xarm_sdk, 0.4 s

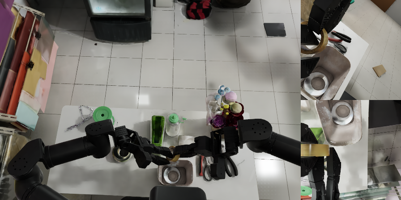R 293 -41 235, -3 64 -76, 12 76 64, 24. L 276 -4 204, -9 -75 -65, -61 56 -56, 24. Camera 70 51 1262, 41 3 -91, 3 -100 -2
right.set_servo_cartesian([293.1, -40.8, 235.2, 140.2, -5.8, 176.0])
right.set_gripper_position(187)
left.set_servo_cartesian([276.1, -3.6, 203.7, -139.6, -30.9, -155.9])
left.set_gripper_position(189)

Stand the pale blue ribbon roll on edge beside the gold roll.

right.set_servo_cartesian([291.5, -60.9, 244.2, 146.2, -5.8, 175.7])
right.set_gripper_position(72)
left.set_servo_cartesian([271.6, 17.1, 225.7, -147.9, -24.6, -152.8])
left.set_gripper_position(244)
